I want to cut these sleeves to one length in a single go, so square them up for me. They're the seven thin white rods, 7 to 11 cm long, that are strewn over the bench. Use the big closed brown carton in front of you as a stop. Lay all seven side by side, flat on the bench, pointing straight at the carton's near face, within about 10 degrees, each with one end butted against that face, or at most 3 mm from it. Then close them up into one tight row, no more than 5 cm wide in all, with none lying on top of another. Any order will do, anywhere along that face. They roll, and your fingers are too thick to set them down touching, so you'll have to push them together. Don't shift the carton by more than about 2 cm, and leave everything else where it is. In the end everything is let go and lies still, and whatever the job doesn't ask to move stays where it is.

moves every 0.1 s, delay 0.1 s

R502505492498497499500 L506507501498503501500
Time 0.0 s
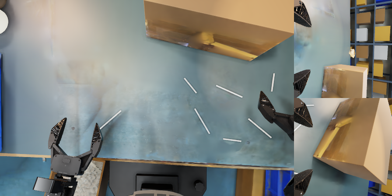C586 R585668268478558578596501526093e572657149 L444668244515527595599499485092e430614105

R503510484496495499500 L512515501496505502500
R507518477494493498484 L517523502495508503484e463511513
R507524474493491497484 L519530502494511503484e453513518
R507522477493492497486e521483476 L518528501494511503487
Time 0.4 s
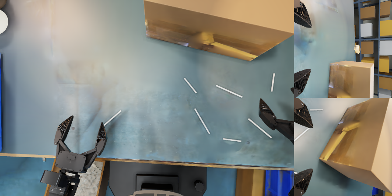C586 R586673261472564572593500537083e575654144 L450677245523535591597501475082e422618108

R506524477493492497477e522481477 L514528502494509503478
R508527476494491496483 L515531502494510504483
R506529476493492497487 L513529502495510504487e478516519
R506529477493492497479 L512525502494510503478e478513519
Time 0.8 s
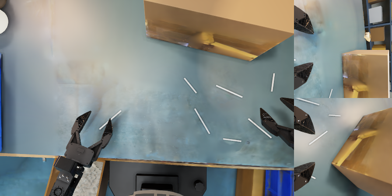C586 R587683252466571562588500547061e582648136 L455688245533543584592503462061e413624115

R505530478493491496482e519482485 L510525501493510504482
R505529478494492497487e519482487 L509521502495509504487
R504530479493490496495 L508520501494510504495
R504531480493489495500 L508520500493511504500
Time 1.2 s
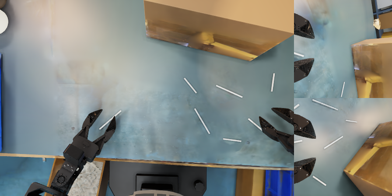C586 R589694244463577552581500559045e588642131 L459698245541553574586504449045e406628122

R503523485494492496500 L505513502495509503500
R502520487494492496500 L505512501494509503500
R501518490495490495500 L504513500494510504500
R501517491495491496500 L504509502495509503500
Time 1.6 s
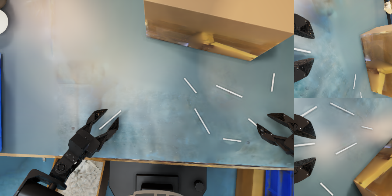C586 R590702239462583541573499569045e594638131 L461704245548561563578503437045e400632130

R500514492496494497500 L503509501495509503500
R501512494497496497500 L503508501495508503500
R500510495498496498500 L502506501496507503500
R500508496499497499500 L502504500496506502500
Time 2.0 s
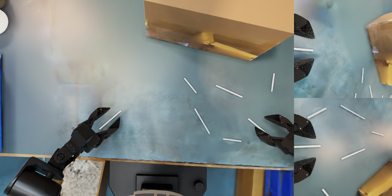C586 R590706237462586535567500574044e598636133 L462707245551568553570502429045e395634138

R500505497 L501503500498504501500
R500505498 L501503501499503501500
R501506499 L501505499498503501500
R501507498 L500505499497503502500
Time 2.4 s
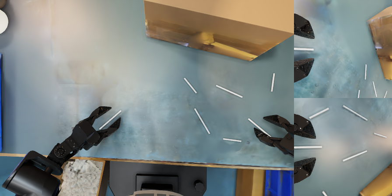C586 R591708237462586534567500575044e598636133 L462708245553570548567501426045e393635142

R500506498 L501506499497503502500
R499505499 L502503500499503501500
R499503499 L501502500
hold
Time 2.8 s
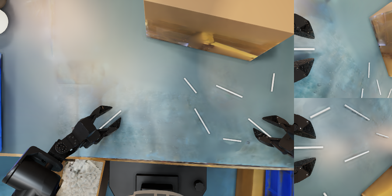C586 R591710236462586534567500575044e598636133 L462709245553572545564500424045e392635145

hold
hold
R500502500499499499485 L498502498500500500492
R500503500499499499485 L497502497500500500492
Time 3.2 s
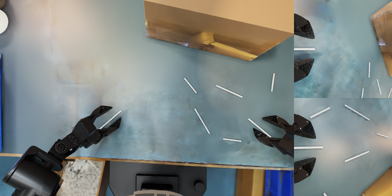C586 R591710236462586533566500575041e598636133 L462709245553571545564500423043e391635145

R499503501500499500489 L495503496499499500494
R499504500 L494502497
R500502500 L495502497500499500492
L495502496500499500493
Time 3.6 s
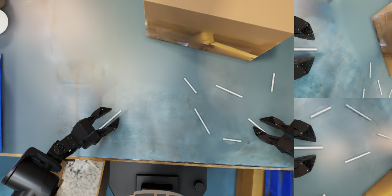C586 R590711236462587533566500575030e598636133 L461710244553572545565500424036e391634144

L495503496500499500494
L494503497
R500502500 L496504498
R500504500 L498505499
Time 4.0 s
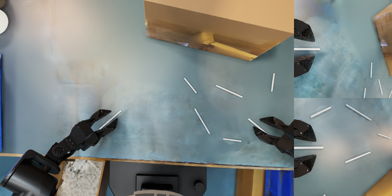C586 R591711236462587533566500575030e598637133 L459711243553572546565500424030e391633142

R499506500 L499506500
R499506500 L500506500
R500506500 L500505500
R500505500 L500505500
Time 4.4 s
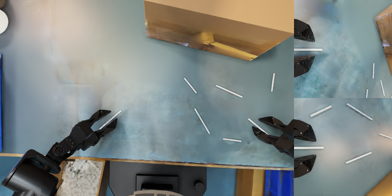C586 R590714236462586533566500576030e598637134 L459713243553572545565500424030e391633142

R500505500 L500506500
R500506500 L500506500
R500506500 L500506500
R500506500 L500506501
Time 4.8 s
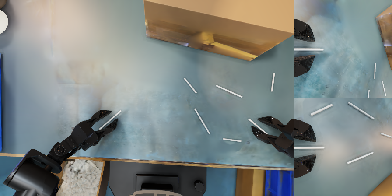C586 R590716236462586533566500575030e598637134 L459715243553572545565500424030e392634143

R500506500 L500505501
R500506500 L500505501
R500505500 L500506500
R500505500 L500506500
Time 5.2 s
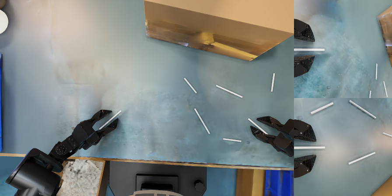C586 R590717236462586533565500576030e598638135 L459717243553572546565500424030e392635143

R500506499 L500506500
R500500500 L500500500
R500500500500500500500 L500500500500500500500
R500500500
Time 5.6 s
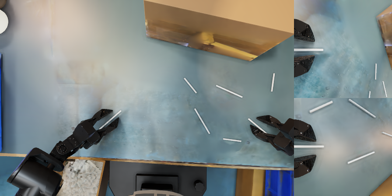C586 R590717237462586534565499576031e598638135 L460717244553571546565501424030e392635143

hold
hold
hold
R499500498499500500484
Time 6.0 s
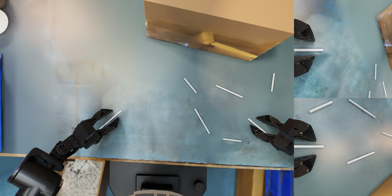C586 R590717237462586534565499576031e598638135 L460717244553571546565501424030e392635143

R498500497498500500484
R499500498499500500473
R499501498500500500480
R499501499500500500489
